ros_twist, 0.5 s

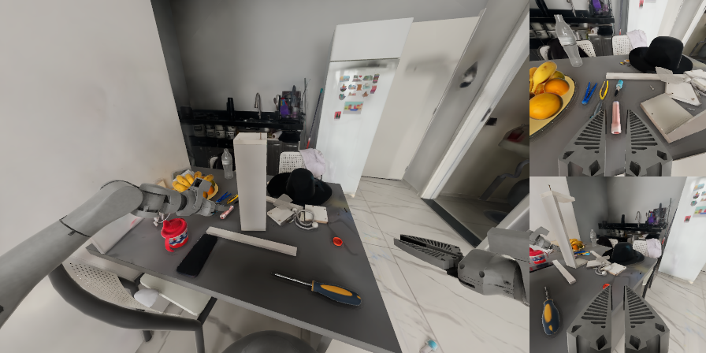R 348 -387 147, 83 39 -40, 43 -90 0, 27. L 613 221 65, 70 -34 -63, -44 -90 0, 45. Base. Camera 38 26 524, 89 0 -46, 0 -100 0

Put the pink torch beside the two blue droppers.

right_twist: {linear: {x: 0.000, y: 0.000, z: 0.000}, angular: {x: 0.00, y: 0.00, z: 0.00}}
right_gripper: {position: 0.027}
left_twist: {linear: {x: -0.101, y: 0.033, z: 0.098}, angular: {x: -0.03, y: -0.03, z: 0.01}}
left_gripper: {position: 0.047}
cmd_vel: {linear: {x: 0.000, y: 0.000}, angular: {z: 0.000}}
